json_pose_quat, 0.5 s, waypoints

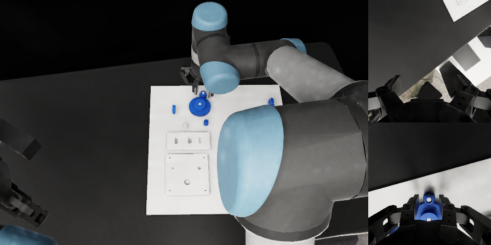R 667 -150 40, 0 0 -100, -44 -90 0, 34. L 331 249 317, 0 -2 -100, -66 -75 2, 85. Camera 116 16 900, 47 -9 -88, -20 -98 0
{"right": {"position": [0.667, -0.150, 0.040], "rotation": [0.001, -0.974, 0.227, -0.002], "gripper": 0.034}, "left": {"position": [0.331, 0.249, 0.317], "rotation": [0.011, 0.935, -0.356, 0.005], "gripper": 0.085}}

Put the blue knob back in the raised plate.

{"right": {"position": [0.666, -0.150, 0.037], "gripper": 0.030}, "left": {"position": [0.331, 0.249, 0.316], "rotation": [0.011, 0.934, -0.356, 0.004]}}
